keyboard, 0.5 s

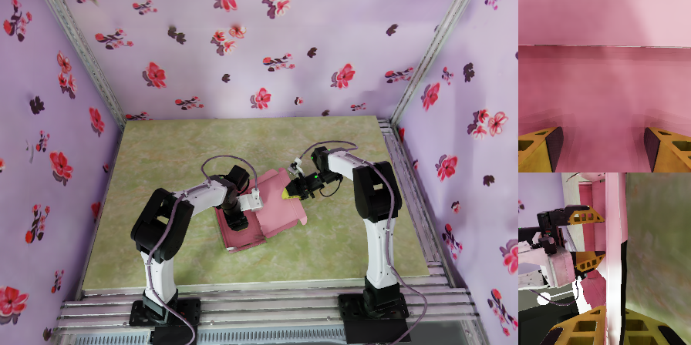R 95 910 500, -87 40 -30, 38 91 13, 2. L -63 970 452, 20 98 8, 31 1 -95, 59. Camera 986, 1 84 55, 100 -1 0

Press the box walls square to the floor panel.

R> a1 s1 x2 L> d14 s3 j1
